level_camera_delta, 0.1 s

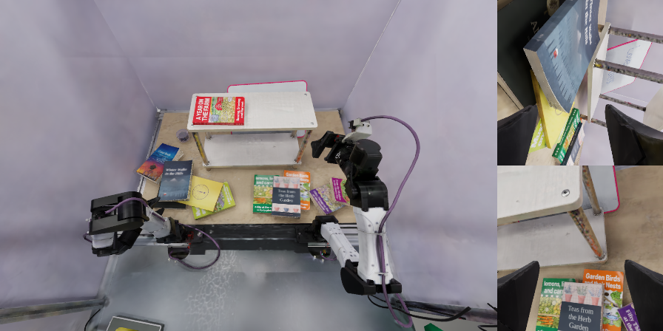R 269 590 416, -10 30 95, 96 27 2, 88. L -399 849 284, 13 36 92, 4 -93 36, 71. Camera 952, -1 87 49, 100 1 0

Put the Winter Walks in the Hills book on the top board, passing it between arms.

R500500500500500500500 L502508503500501499501
